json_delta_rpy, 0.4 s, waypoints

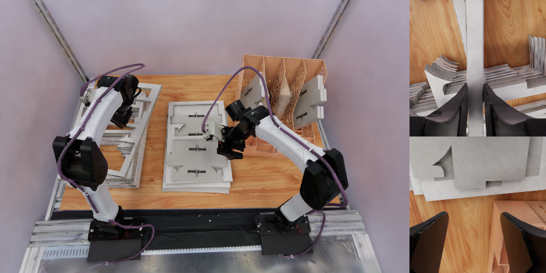R 254 -115 132, 3 43 -90, 100 -7 0, 62. L 359 299 172, 15 52 -84, 97 -25 2, 13. Camera -139 5 936, 49 -3 -87, -4 -100 2

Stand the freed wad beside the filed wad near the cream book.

{"right": {"position": {"x": -1.7, "y": 9.0, "z": -19.1}, "rotation": {"roll": 1.2, "pitch": 1.1, "yaw": 1.0}, "grip": 0.75}, "left": {"position": {"x": -1.5, "y": 31.7, "z": 5.6}, "rotation": {"roll": 7.3, "pitch": 0.5, "yaw": 4.0}, "grip": 0.00}}
